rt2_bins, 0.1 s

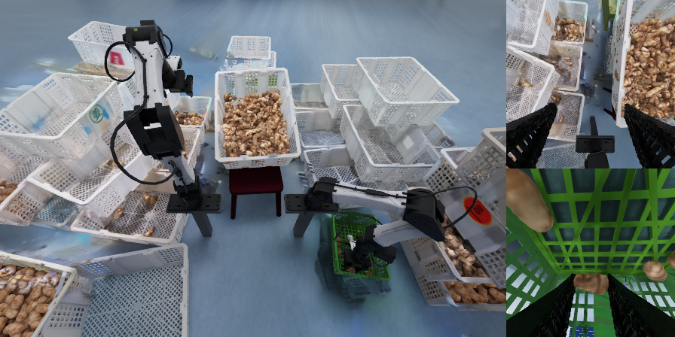R -175 -438 35, -29 9 -95, -20 -98 -3, 44. L 276 275 619, 47 -2 -88, 1 -100 2, 94. Camera -404 7 1039, 62 -1 -78, 0 -100 1

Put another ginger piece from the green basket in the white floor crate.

0 137 125 145 126 126 131 149 128 128 128 128 128 128 0
